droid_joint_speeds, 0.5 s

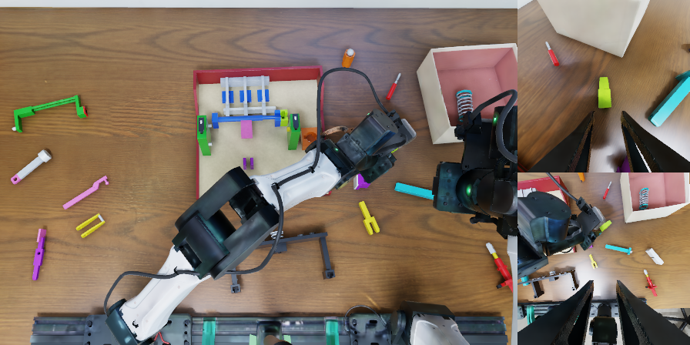R joints -5 65 79 -83 -1 0, 219 -267 269, 36 -2 -93, -7 -100 0, 31. L joints -53 135 97 -7 5 4, 364 -239 45, 37 -60 -70, -85 -53 0, 35. Camera 24 27 900, 32 0 -95, 0 -100 0

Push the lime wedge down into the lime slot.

[0.00, 0.00, 0.00, 0.00, 0.00, 0.00, 0.67, -0.02, 0.20, 0.23, -0.02, -0.04, -0.04, 0.62]
